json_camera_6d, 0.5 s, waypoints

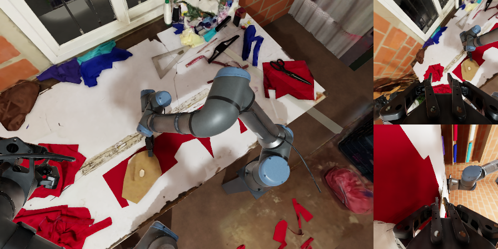R -182 149 1077, 5 100 3, 0 3 -100, 17. L -355 86 490, -34 -18 92, 88 28 38, 45. Camera 1112, 0 -34 -94
{"right": {"position": [-0.182, 0.149, 1.077], "rotation": [0.999, -0.049, 0.001, 0.002, 0.028, -1.000], "gripper": 0.017}, "left": {"position": [-0.355, 0.086, 0.490], "rotation": [0.325, -0.944, -0.060, 0.883, 0.280, 0.377], "gripper": 0.045}}

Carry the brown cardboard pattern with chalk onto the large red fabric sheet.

{"right": {"position": [-0.182, 0.147, 1.096], "rotation": [0.999, -0.046, 0.016, 0.026, 0.244, -0.969], "gripper": 0.024}, "left": {"position": [-0.355, 0.086, 0.490], "rotation": [0.325, -0.944, -0.061, 0.883, 0.280, 0.376], "gripper": 0.045}}
